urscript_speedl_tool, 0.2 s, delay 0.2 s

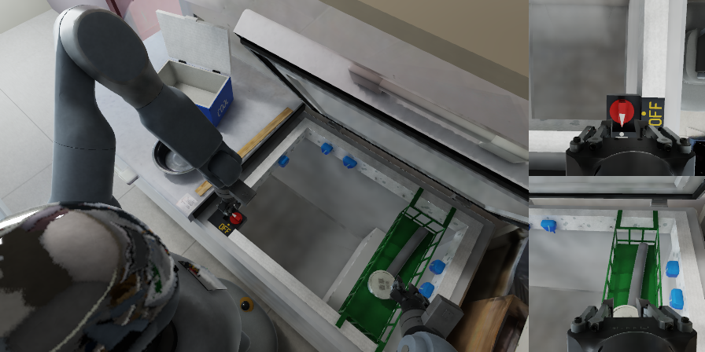R 374 798 111, 31 77 56, 84 6 -54, 31. L -103 894 349, 0 100 0, -63 0 -78, 32. Camera 883, 0 88 48, 100 0 0

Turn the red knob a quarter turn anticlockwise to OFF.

speedl(in_tool([0.003, 0.000, 0.000, -0.01, 0.00, -0.01]), a=5) # right
rq_move(180) # right
speedl(in_tool([0.000, 0.000, 0.000, 0.00, 0.00, 0.00]), a=5) # left
rq_move(176) # left
